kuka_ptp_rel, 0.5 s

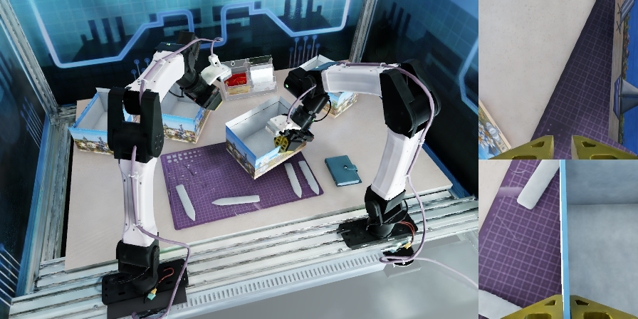R joints 21 94 67 -59 -35 -92, 247 -108 113, -15 55 -82, 92 39 9, 2. L joints -25 114 107 -57 21 31, 409 47 181, 22 -49 -85, -89 -46 4, 11. Camera -438 176 856, 67 -16 -73, -24 -97 -1

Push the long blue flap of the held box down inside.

R: PTP_REL {A1 0.10, A2 0.15, A3 0.28, A4 -0.11, A5 0.17, A6 0.41}
R: GRIP(0.0)
L: PTP_REL {A1 -5.28, A2 6.93, A3 8.29, A4 -1.27, A5 -0.08, A6 -2.64}
L: GRIP(10.5)
